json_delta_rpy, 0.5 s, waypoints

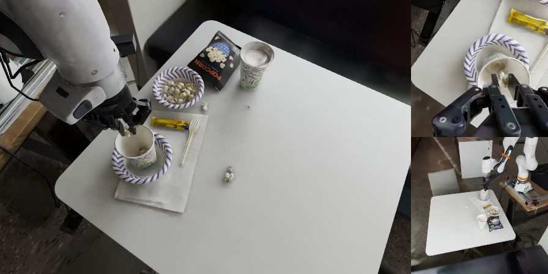R 452 -14 148, 0 2 -100, 85 53 1, 21. Camera 712 -207 653, -17 42 -89, 92 38 1

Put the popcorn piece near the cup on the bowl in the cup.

{"arm": {"position": {"x": 12.6, "y": -0.2, "z": -40.7}, "rotation": {"roll": -1.0, "pitch": 0.3, "yaw": -1.6}}}
